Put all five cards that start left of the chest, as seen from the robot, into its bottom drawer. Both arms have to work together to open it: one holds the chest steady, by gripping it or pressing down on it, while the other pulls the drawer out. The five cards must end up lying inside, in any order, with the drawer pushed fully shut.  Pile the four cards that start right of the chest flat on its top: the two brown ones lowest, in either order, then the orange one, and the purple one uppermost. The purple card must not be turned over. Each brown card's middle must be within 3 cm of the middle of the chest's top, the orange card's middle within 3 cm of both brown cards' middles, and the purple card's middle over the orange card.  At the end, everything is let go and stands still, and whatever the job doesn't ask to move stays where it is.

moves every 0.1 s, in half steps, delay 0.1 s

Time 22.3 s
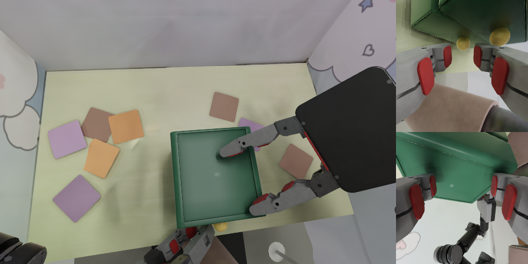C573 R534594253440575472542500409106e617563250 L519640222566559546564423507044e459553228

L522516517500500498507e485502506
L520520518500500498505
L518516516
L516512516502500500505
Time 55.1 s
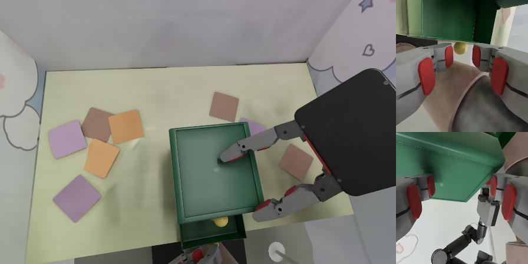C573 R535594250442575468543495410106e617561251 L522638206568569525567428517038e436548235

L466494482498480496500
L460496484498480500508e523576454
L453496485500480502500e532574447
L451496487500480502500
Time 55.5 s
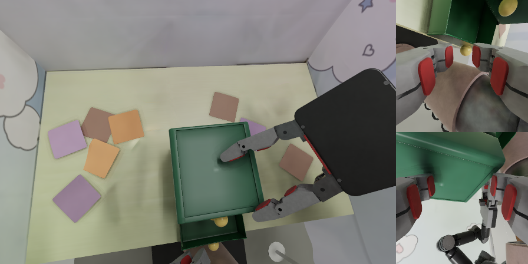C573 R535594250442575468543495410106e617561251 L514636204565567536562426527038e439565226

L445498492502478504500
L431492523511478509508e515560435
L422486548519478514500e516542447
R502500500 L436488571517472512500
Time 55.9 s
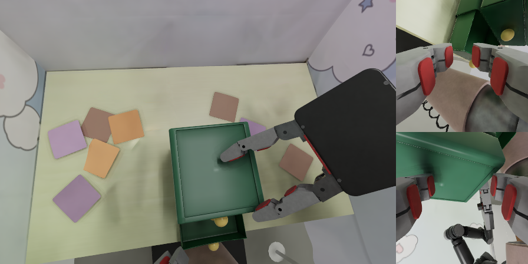C573 R535594250442575468543495410106e617561251 L500634208553567551561427532037e441579214

L444494590511462507500
L453500583502456502507
L463506566492454497500
L464508556491452493500
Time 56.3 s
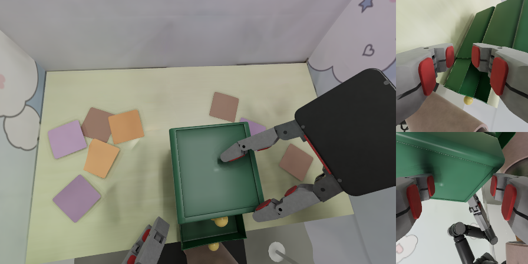C573 R535594250442575468543494410106e617561251 L489633225533566567553428545035e439582211

L464508552493452493506
R500502500 L460510552495454493506
L454508551495452491500
L448508553497452492500
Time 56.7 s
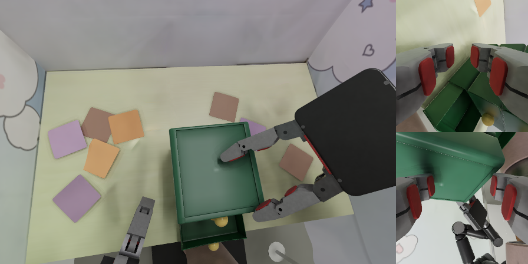C573 R535594250442575468543494410106e617561251 L480635237511569572529429564034e437584210

L446506552499452492508
L440504552501452492500
L440504552501454490500
L436502555499454490500
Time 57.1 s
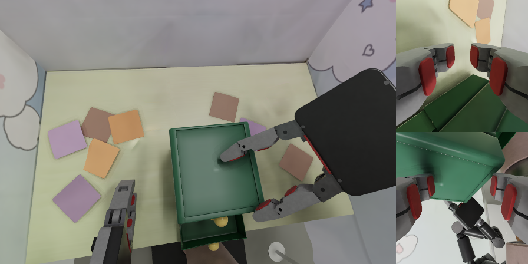C573 R535594250442575468543494410106e617561251 L468636248490569571499428570033e435584211

L431498557499452490508
L423498562499452492500
L414496569501452494500
R500502500 L404502572506456503500
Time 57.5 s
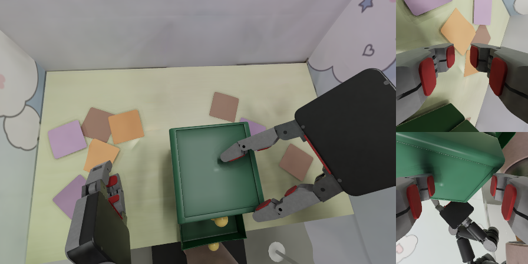C573 R535594250442575468543494410106e617561251 L453637260470572563470430565035e430582214

L395506573509460511506
L421518558513466511500e497472530
L453530543513472509500e519478526
L479522528508484505506
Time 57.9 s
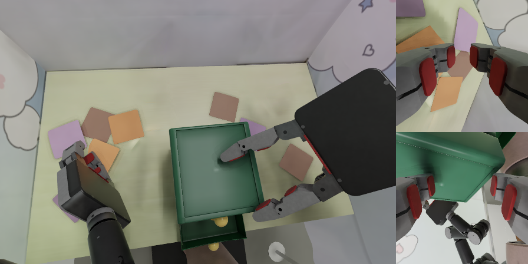C573 R535594250442575468543495410106e617561251 L434641274449565556458424550035e427578219

L495512511506490501507
L500506504
Le501488512
L500500502500500500508e499488512
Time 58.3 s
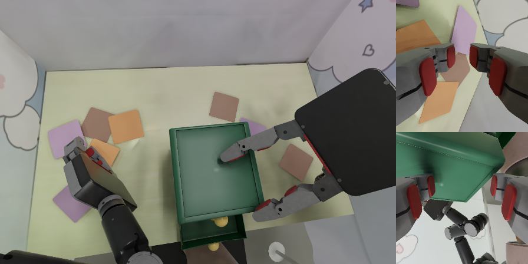C573 R535594250442575468543495410106e617561251 L433643276444563555456422544037e430577220

hold
hold
hold
L498500500500500500507
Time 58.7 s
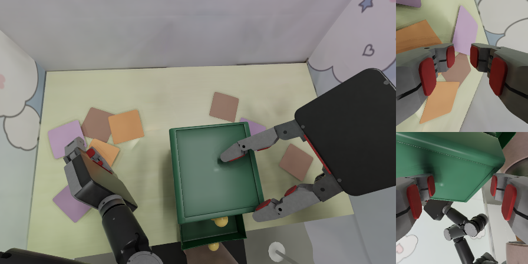C573 R535594250442575468543495410106e617561251 L433643276445563555456422544038e430576221

hold
hold
L500500500500500500505
L500500500500500500506
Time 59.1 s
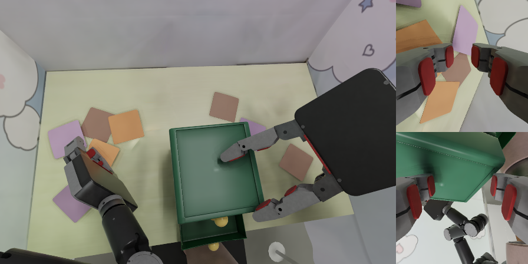C573 R535594250442575468543495410106e617561251 L433643276445563555456422544040e430576221

hold
hold
L500500500500500500506
L500500500500500500505
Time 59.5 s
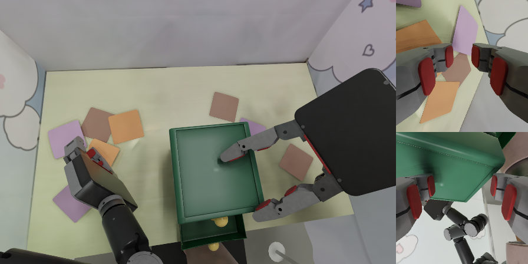C573 R535594250442575468543495410106e617561251 L433643276445563555456422544040e430576221

hold
hold
L500500500500500500508
hold
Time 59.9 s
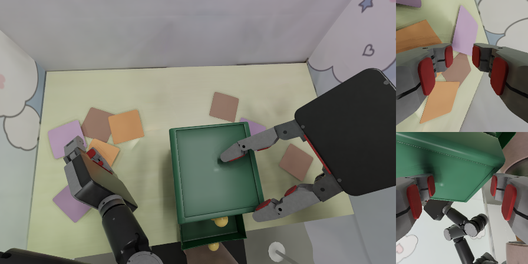C573 R535594250442575468543495410106e617561251 L433643276445563555456422544041e430576221

hold
R502500500 L500500500500500500505
L500500500500500500506
hold
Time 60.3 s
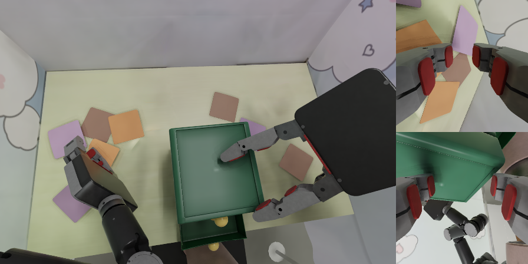C573 R535594250442575468543494410106e617561251 L433643276445563555456422544039e430576221

hold
L500500500500500500508
hold
R500502500
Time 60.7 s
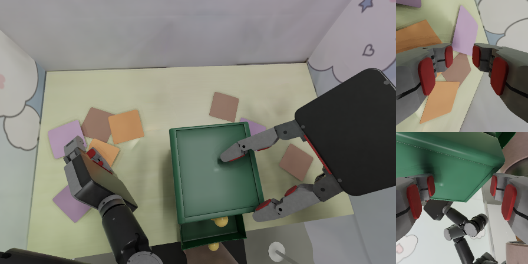C573 R535594250442575468543494410106e617561251 L433643276445563555456422544038e430576221

hold
L500500500500500500508
hold
hold
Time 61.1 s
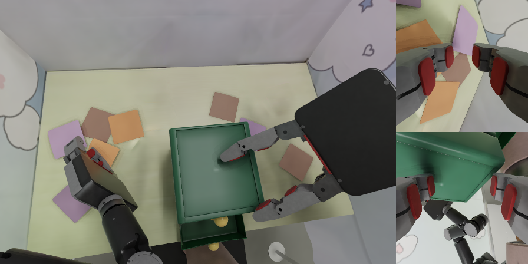C573 R535594250442575467543494410106e617561251 L433643276445563555456422544037e430576221

hold
L500500500500500500506
hold
hold
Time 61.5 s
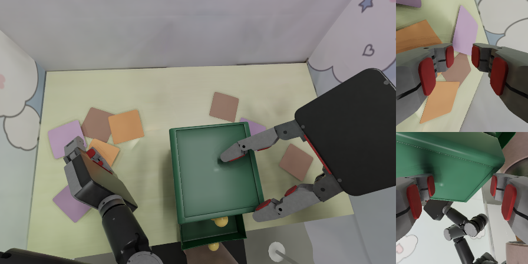C573 R535594250442575467543494410106e617561251 L433643276445563555456422544035e430576221

L500500500500500500506
L500500500500500500505
hold
hold
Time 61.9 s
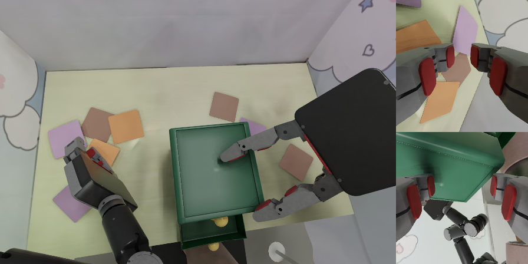C573 R535594250442575467543494410106e617561251 L433643276445563555456422544033e430576221

L500500500500500500509
hold
hold
hold
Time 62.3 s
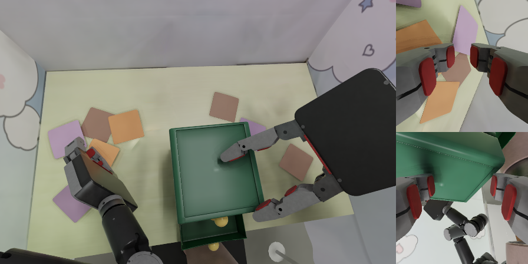C573 R535594250442575468543494410106e617561251 L433643276445563555456422544035e430576221

L500500500500500500506
hold
hold
L500500500500500500507
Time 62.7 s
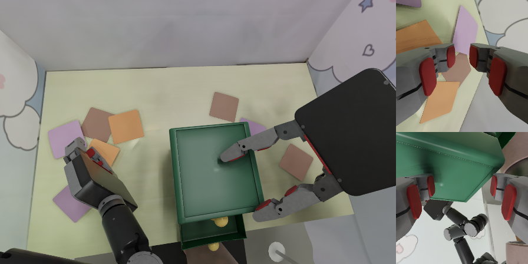C573 R535594250442575468543494410106e617561251 L433643276445563555456422544036e430576221

hold
hold
hold
L500500500500500500508
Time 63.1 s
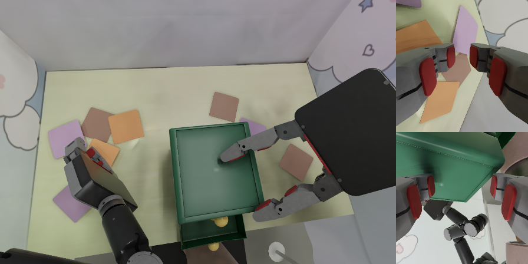C573 R535594250442575467543494410106e617561251 L433643276445563555456422544037e430576221

hold
hold
L500500500500500500505
R500502498 L500500500500500500507
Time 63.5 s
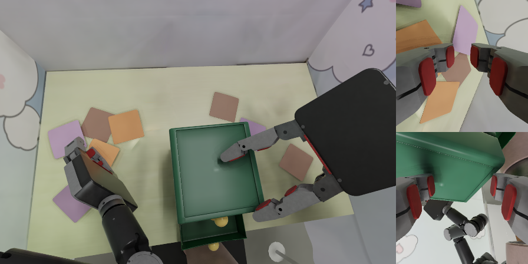C573 R535594250442575467543494410106e617561251 L433643276445563555456422544038e430576221

hold
hold
L500500500500500500508
hold
